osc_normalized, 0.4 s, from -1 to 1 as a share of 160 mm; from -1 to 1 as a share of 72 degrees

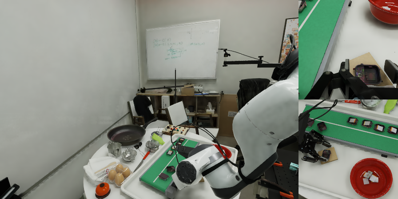R 500 60 38, 10 -79 -60, -99 -12 0, 64. Camera 331 745 604, 53 -81 -24, -84 -54 -4

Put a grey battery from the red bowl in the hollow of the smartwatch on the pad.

[-0.004, -0.001, 0.074, 0.000, -0.003, 0.000, -0.45]
